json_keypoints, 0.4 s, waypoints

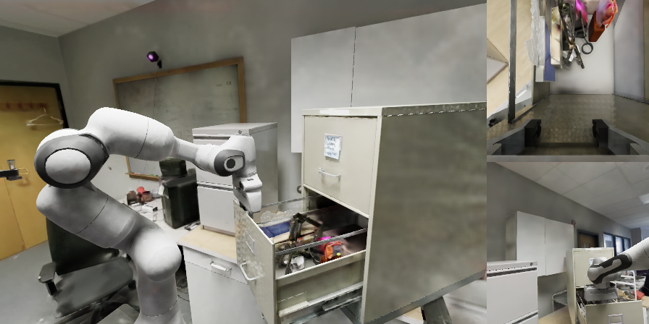R 309 -138 413, 1 -1 -100, -60 -80 0, 60. Camera -338 -563 783, 81 54 -23, 54 -84 -5
{"arm": {"points": [307.6, -137.5, 532.7, 332.8, -106.5, 412.7, 284.7, -170.0, 412.7]}}

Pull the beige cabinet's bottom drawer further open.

{"arm": {"points": [313.0, -141.4, 532.9, 337.5, -109.9, 412.9, 289.7, -173.5, 412.9]}}
